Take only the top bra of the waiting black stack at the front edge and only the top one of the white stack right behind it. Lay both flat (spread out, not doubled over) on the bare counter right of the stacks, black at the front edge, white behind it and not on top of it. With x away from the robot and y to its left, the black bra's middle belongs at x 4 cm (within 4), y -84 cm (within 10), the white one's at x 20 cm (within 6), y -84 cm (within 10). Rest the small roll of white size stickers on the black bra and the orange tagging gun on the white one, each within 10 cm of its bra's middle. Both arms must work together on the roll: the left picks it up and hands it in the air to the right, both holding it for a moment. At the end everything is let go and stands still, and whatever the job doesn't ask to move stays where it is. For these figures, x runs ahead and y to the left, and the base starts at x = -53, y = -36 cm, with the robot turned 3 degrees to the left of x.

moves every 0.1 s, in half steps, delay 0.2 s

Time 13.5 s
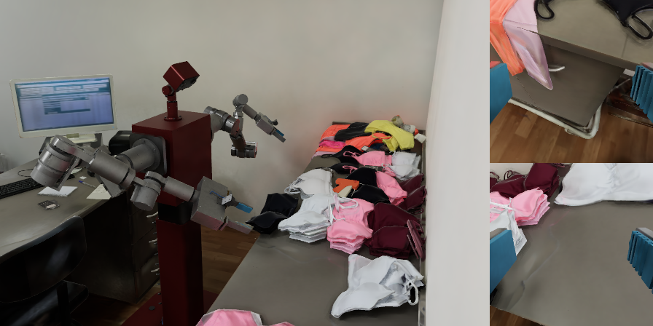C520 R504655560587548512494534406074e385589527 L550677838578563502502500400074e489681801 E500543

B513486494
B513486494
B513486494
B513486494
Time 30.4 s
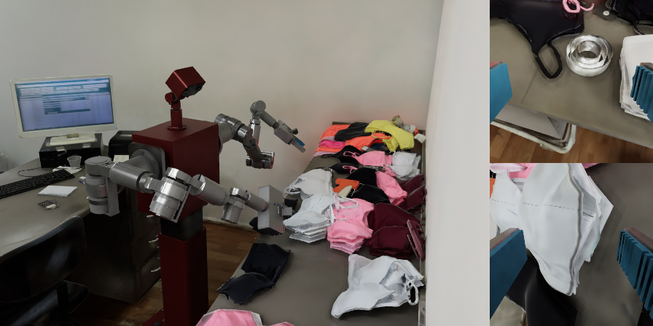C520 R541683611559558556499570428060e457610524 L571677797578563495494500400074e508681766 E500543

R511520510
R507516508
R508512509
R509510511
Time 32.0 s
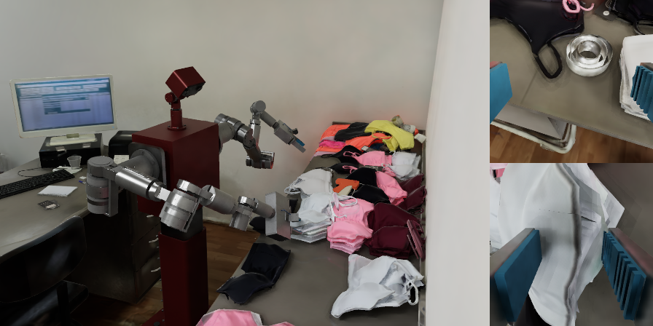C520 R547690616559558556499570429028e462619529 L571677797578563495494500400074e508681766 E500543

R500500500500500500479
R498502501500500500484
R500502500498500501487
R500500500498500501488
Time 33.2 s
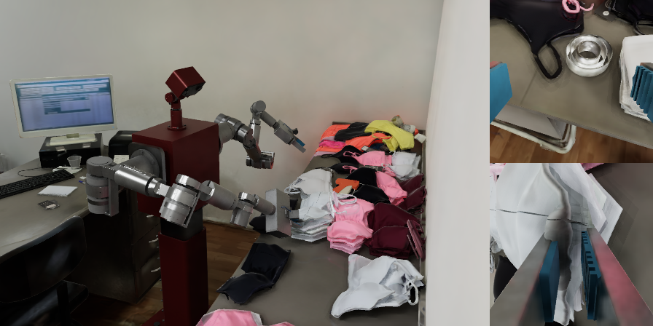C520 R547687616559558556500570428013e462615530 L571677797578563495494500400074e508681766 E500543

hold
R504480495e496490498
R509432488506498499490e485464486
R511370479513492495490e469438475
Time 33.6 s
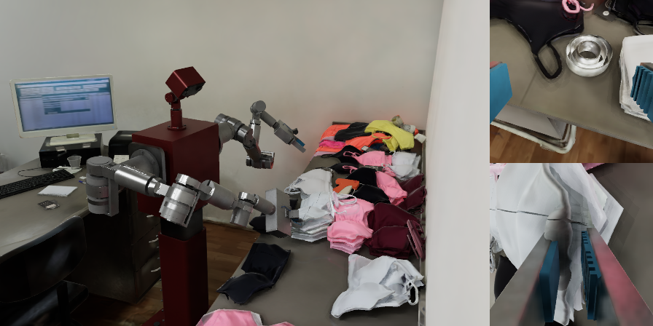C520 R547686616558558556499570429013e460612529 L571677797578563495494500400074e508681766 E500543

R505324476518488491490e455420471
R494304482522488489490e446416476
R483322491517488490490e450428483
R484382496512492493490e466456490
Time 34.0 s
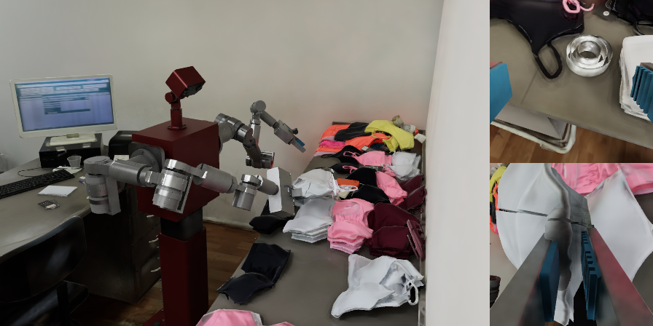C520 R547653613556548568509578438012e454601526 L571677797578563495494500400074e508681766 E500543

R492452498504496495490e484482496
R499492498
hold
hold
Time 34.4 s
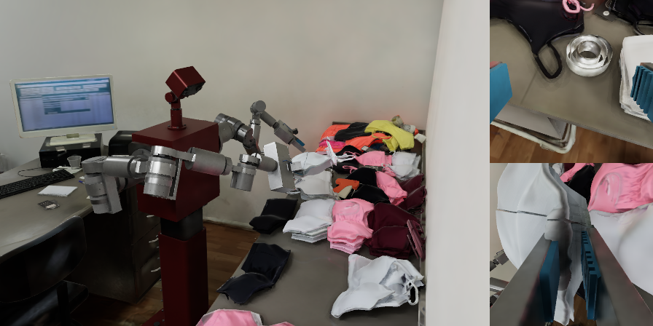C520 R545638612555542572514580442012e449593524 L571677797578563495494500400074e508681766 E500543

hold
hold
R501498490e499498498
R507500465e494502490
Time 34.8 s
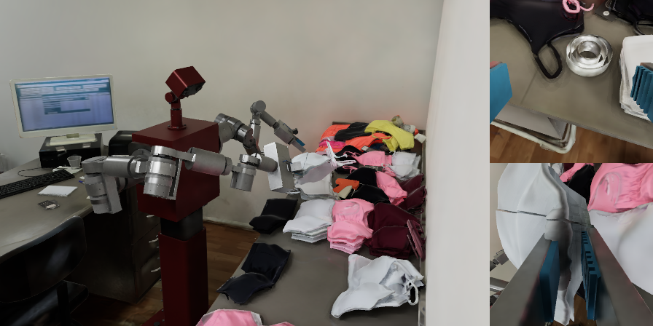C520 R545638612555542572514580442012e449593523 L571677797578563495494500400074e508681766 E500543

R516504432497500499490e489508481
R520506400e484510472
R515510372495500499490e479514464
R504516351e473518458
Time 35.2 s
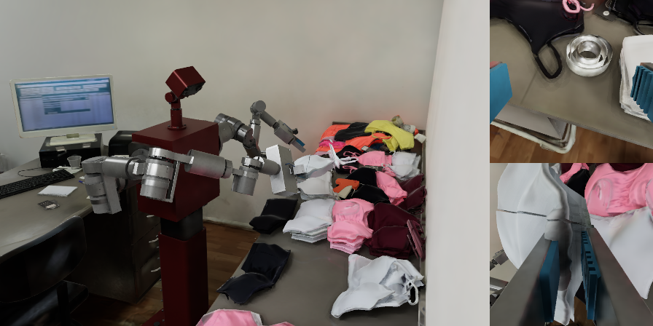C520 R547639600555543572515579441012e446595520 L571677797578563495494500400074e508681766 E500543

R491522336496500500490e469518456
R477522328494502501490e466518458
R462524327493502504490e464520459
R449526335494500506490e466520462
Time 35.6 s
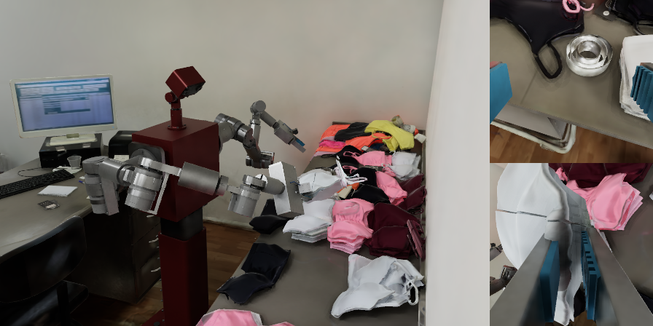C520 R546643566555546570515577438012e441598511 L571677797578563495494500400074e508681766 E500543

R436524349496500505490e466518467
R433520372498500504490e466514469
R438516395498502504490e471512475
R449512426498502504490e478508483
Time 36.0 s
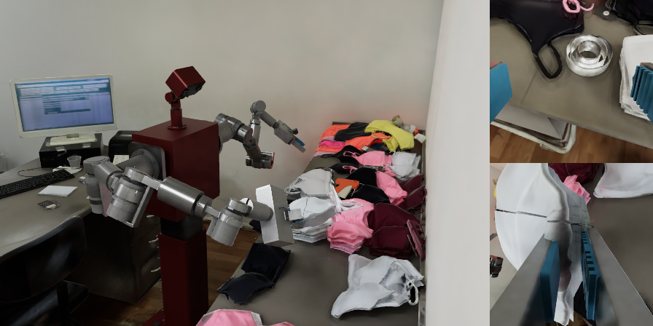C520 R534648534553550568513575435012e434602504 L571677797578563495494500400074e508681766 E500543

R469506456e488506491
R488502484e499504498
hold
hold
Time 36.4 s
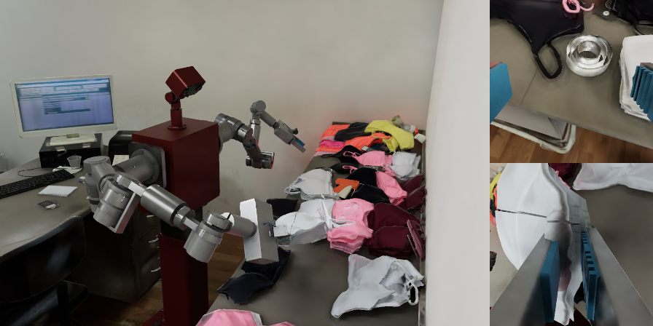C520 R527650523553552567511574434012e430603501 L571677797578563495494500400074e508681766 E500543

hold
hold
hold
R505528497497502507490e511506503
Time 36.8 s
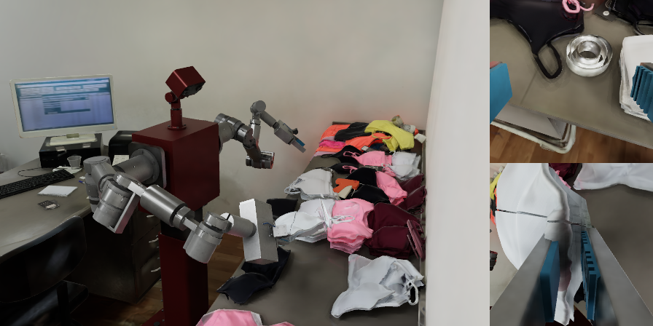C520 R527650523553552567511574434012e430603501 L571677797578563495494500400074e508681766 E500543

R513598490489508516490e524520505
R512672486480512526490e533534508
R499706482475512529490e537544508
R488692484476510526490e533542508
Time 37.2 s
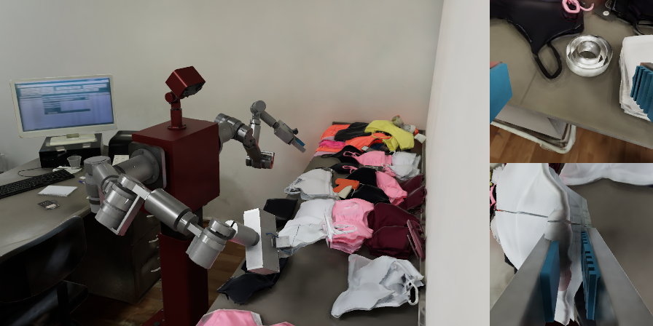C520 R529669521551562560500569428012e433607502 L571677797578563495494500400074e508681766 E500543

R485626490482506517490e521530508
R492550498492502507490e509512504
R497508499
hold
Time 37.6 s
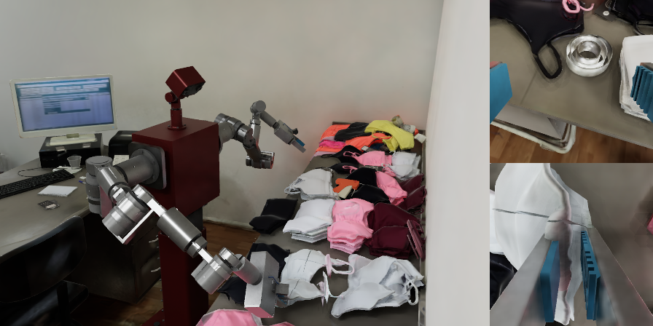C520 R527696518545575548487559420012e438613504 L571677797578563495494500400074e508681766 E500543

hold
hold
hold
R500500500500500500525
R500500500500500500525
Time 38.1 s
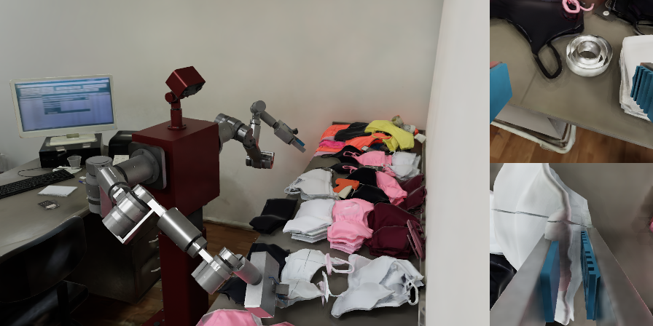C520 R527696519545575549487559420012e438613504 L571677797578563495494500400074e508681766 E500543

R500500500500500500512
hold
hold
hold
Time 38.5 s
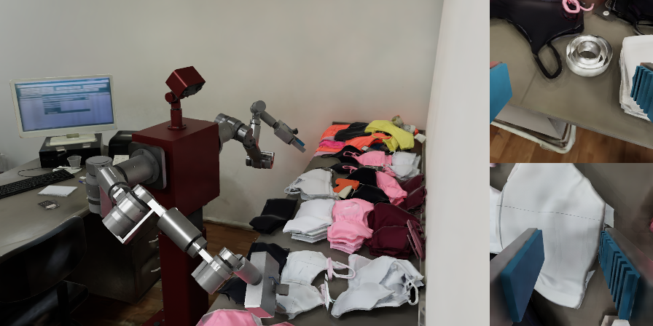C520 R527696519545575549487559420036e438613504 L571677797578563495494500400074e508681766 E500543

R497488495
R492478491
R491474489
R491478489
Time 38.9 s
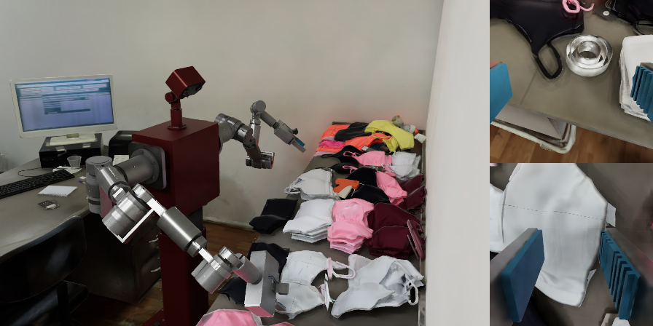C520 R526694518545575549488559420036e437612503 L571677797578563495494500400074e508681766 E500543

R492476491501500502538
R494474494501500502538
R496472493500500500516
R494472494
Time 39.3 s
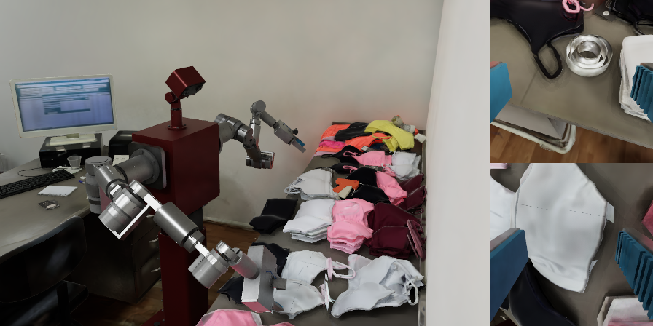C520 R525689516544575549488559420074e436609503 L571677797578563495494500400074e508681766 E500543

R496482498
R499494498
hold
hold
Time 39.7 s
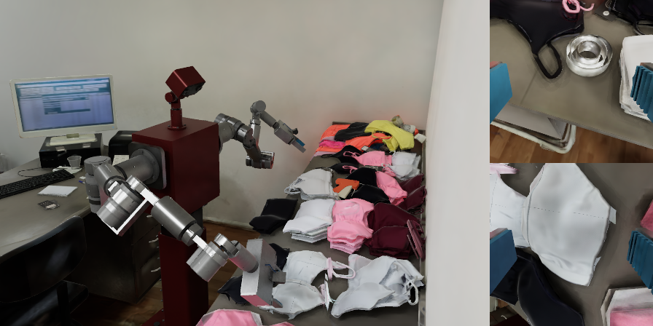C520 R524685516544575549488559420074e435607503 L571677797578563495494500400074e508681766 E500543

hold
L506502499499500503500e501498502
L525512495500502507500e504494502
L544526488499502514500e509492504
L558540480499502522500e512488505
L565548476501504525500e516486507
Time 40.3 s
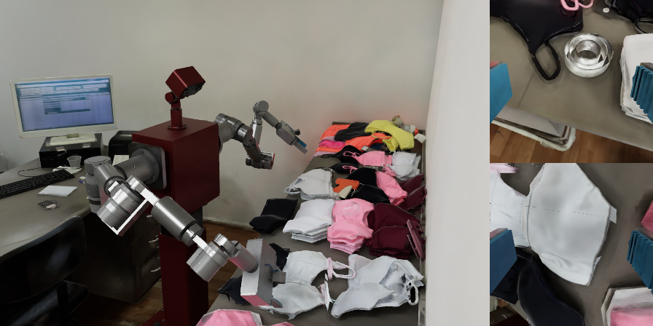C520 R524685516544575549488559420074e435607503 L576680796574567494493499400074e509680767 E500543

L562552475503504524500e517486506
L555550475503504521500e516488504
L541542478506502518500e514490504
L524526486504502511500e508494502
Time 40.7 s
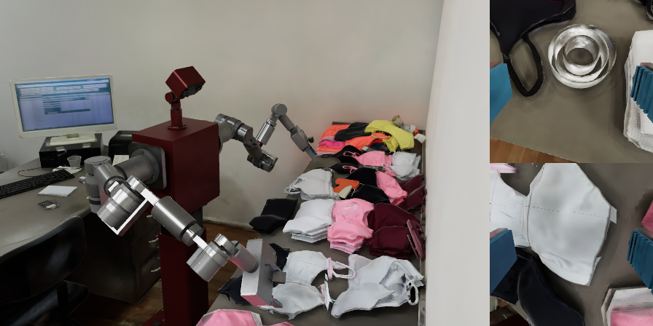C520 R524685516544575549488559420074e435607503 L589690791561579493491499400074e511678768 E500543

L509510495e504498500
hold
hold
hold
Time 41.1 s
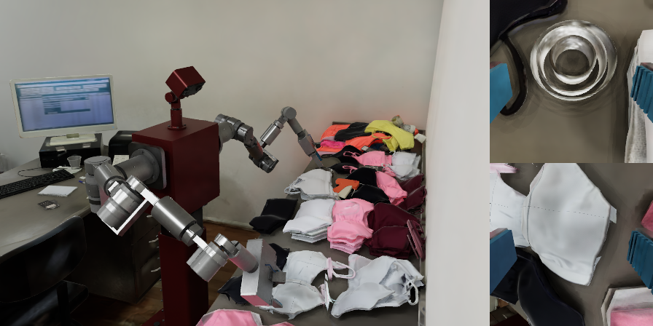C520 R524685516544575549488559420074e435607503 L592694789557582494490500400074e513677768 E500543

hold
L502512499
L504522500500498500500
L506528499
L506528499500496500500
L505528497
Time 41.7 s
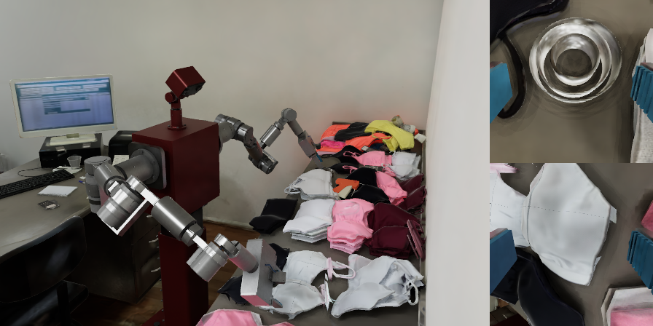C520 R524685516544575549488559420074e435607503 L593697789557582495491500400074e512679767 E500543

L503528498
L504526500500496500500
L503518498
L511512498
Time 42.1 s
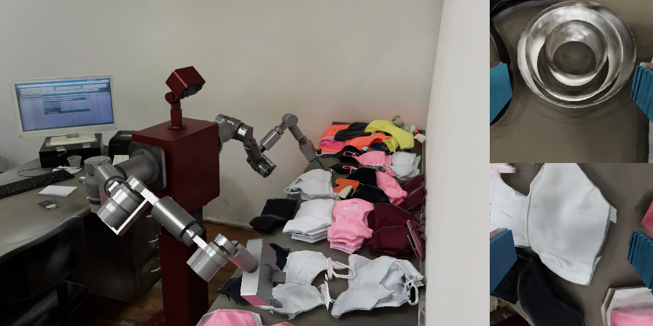C520 R524685516544575549488559420074e435607503 L594703789557582496494500400074e510681765 E500543

L518512499
L518510499
L509504499500500500481
L503500501500500500481
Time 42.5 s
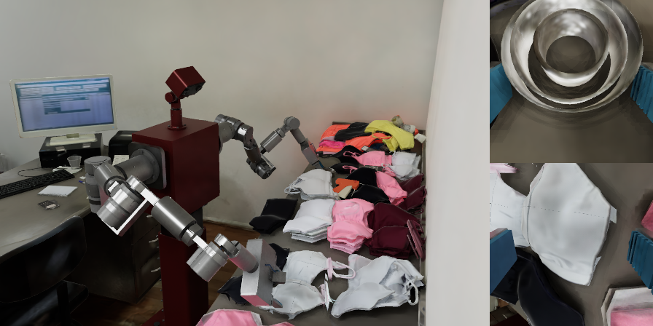C520 R524685516544575549488559420074e435607503 L597706788557582497494500400074e510682764 E500543

L500498500500500500487
L500498500500500500487
L500500500500500500487
L500488500
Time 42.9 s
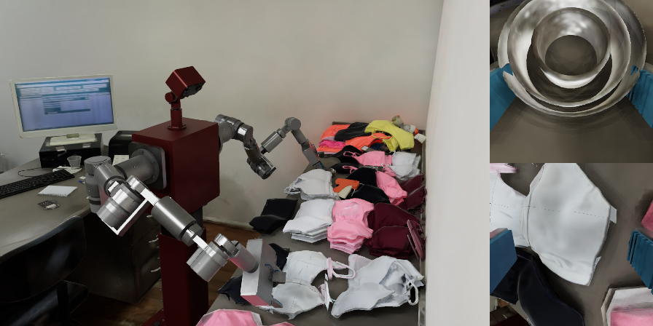C520 R524685516544575549488559420074e435607503 L597706788557582497494500400070e511681764 E500543

L500474500
L500470500
L500470500
L500470500
L500470500
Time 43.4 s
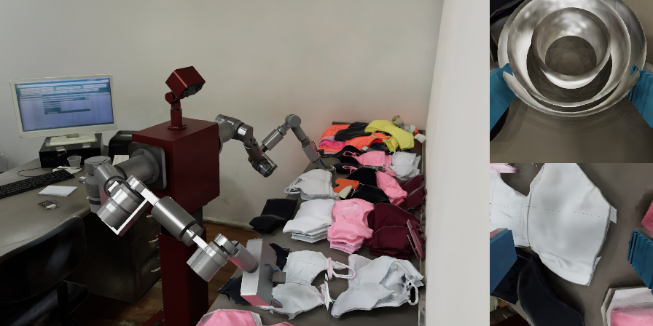C520 R524685516544575549488559420074e435607503 L597701789557582497494500400070e513679765 E500543

L502474499
L503486501
hold
hold
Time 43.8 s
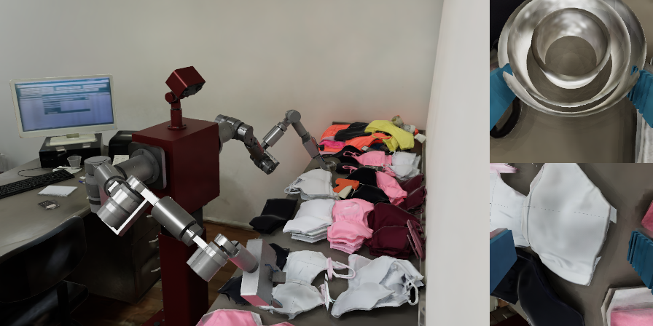C520 R524685516544575549488559420074e435607503 L597696789557582497494500400070e514677767 E500543

hold
L502492499502502499490e498496504
L507470496502506496490e498484515
L512444488503512493490e498468529
L520418474506520490490e498452540
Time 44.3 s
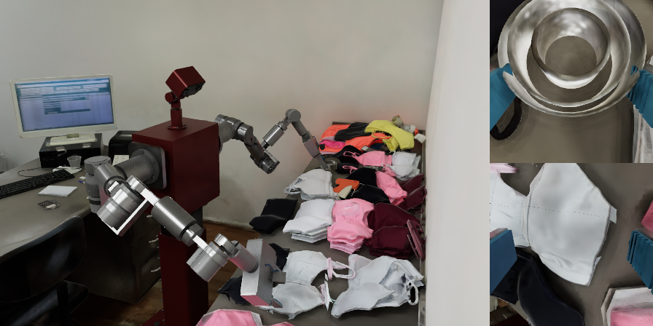C520 R524685516544575549488559420074e435607503 L598694788558582496492501400070e515674769 E500543

L523400452506528490490e501438546
L523392426506534490490e509426543
L519394395507542491490e515418537
L511404366505548497490e522414529
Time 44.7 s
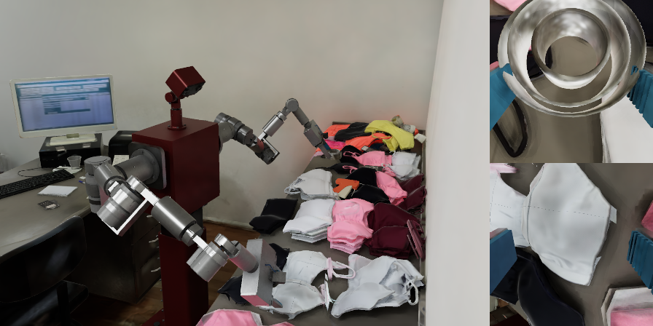C520 R524685516544575549488559420074e435607503 L602674778562577487474505404070e516663776 E500543

L498420343504550502490e532414518
L482442332503552505490e536420506
L466462332502552508490e537432496
L454480344501548513490e540440488
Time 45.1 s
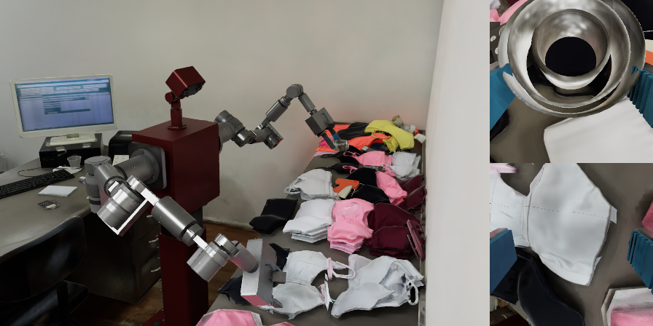C520 R524685516544575549488559420074e435607503 L602656747555577468441508419070e521646781 E500543

L450492369499540514490e536452486
L456498403500532512490e527468486
L472500445500518507490e517480490
L491500480499506503490e507492496
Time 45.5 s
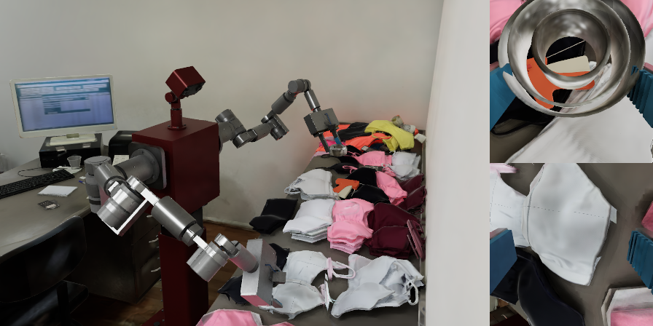C520 R524685516544575549488559420074e435607503 L593653719536581454420501441070e528637779 E500543

hold
hold
hold
hold
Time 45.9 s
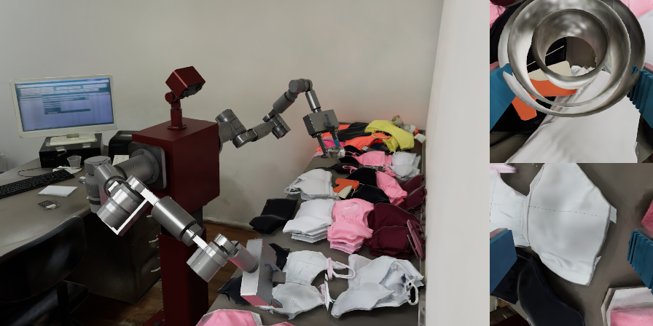C520 R524685516544575549488559420074e435607503 L592653717533581452418500443070e530634778 E500543

L500496493502502499490e505494497
L503490470503508498490e515482491
L506484440504518495490e528468481
L508480412506526494490e540456469
L502482385506532494490e550448454
L491486359506536494490e556444441
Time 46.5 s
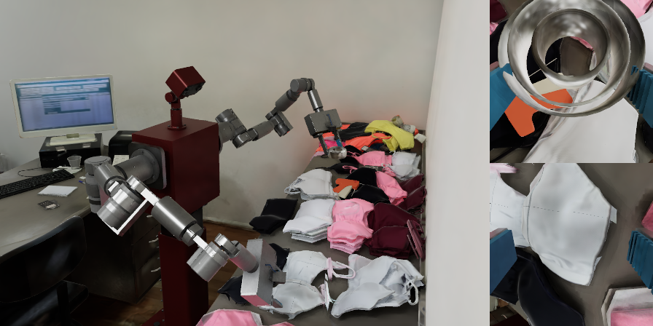C520 R524685516544575549488559420074e435607503 L593650705530582451412505453070e535629773 E500543

L478494337506542494490e558442426
L460504322505546497490e560444409
L441516317504546500490e556450397
L421528315503548501490e549460387
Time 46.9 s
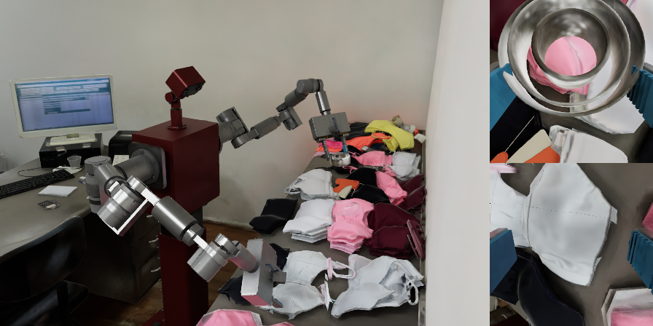C520 R524685516544575549488559420074e435607503 L588649672518583447402510482070e546617758 E500543

L403538320502548503490e541470381
L388546334501544506490e533480378
L379548351500540507490e521490383
L378548372499538510490e512496391
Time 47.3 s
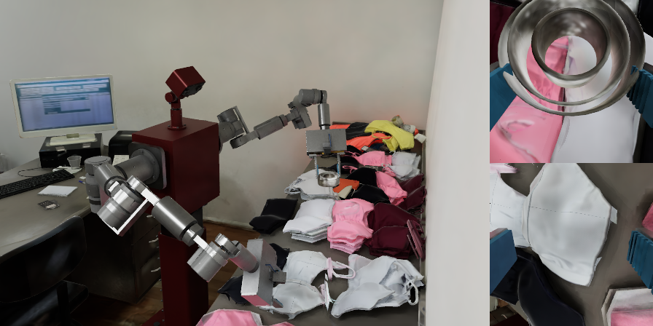C520 R524685516544575549488559420074e435607503 L569656634498584445402508516069e555611735 E500543

L384544394499532510490e505502402
L398538418500524507490e500506421
L423530444499518505490e498506441
L454516469500512504490e497502467
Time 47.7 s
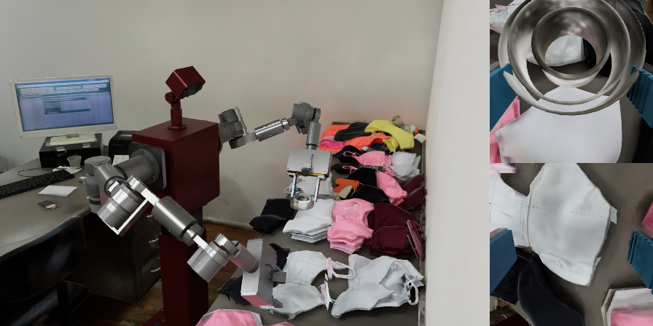C520 R524685516544575549488559420074e435607503 L545665611480583447408502539069e557610716 E500543

L482506490e499500487
hold
hold
hold
